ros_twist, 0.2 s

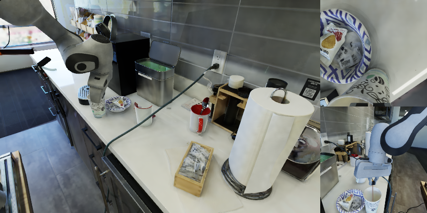R 512 154 138, 1 30 -95, -69 -69 -22, 4. Camera 226 -581 542, 57 63 -53, 75 -66 2

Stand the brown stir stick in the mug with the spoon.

twist: {linear: {x: 0.000, y: 0.000, z: 0.172}, angular: {x: 0.00, y: 0.00, z: 0.00}}
gripper: {position: 0.001}
